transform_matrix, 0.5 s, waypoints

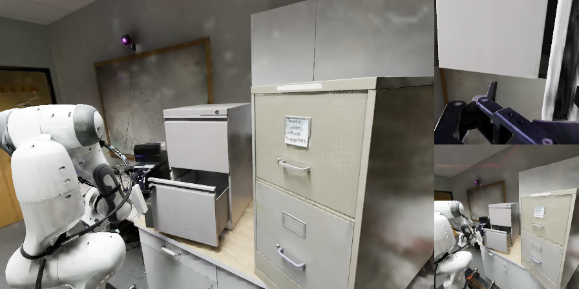R 489 276 357, 98 7 20, 20 0 -98, 87. Camera -171 -572 756, 81 54 -23, 55 -83 -5
matrix: 0.066 0.199 0.978 0.489 -0.998 0.004 0.066 0.276 0.010 -0.980 0.199 0.357; gripper: 0.087

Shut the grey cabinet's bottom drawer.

matrix: 0.066 0.220 0.973 0.495 -0.998 0.008 0.066 0.278 0.006 -0.976 0.220 0.366; gripper: 0.088
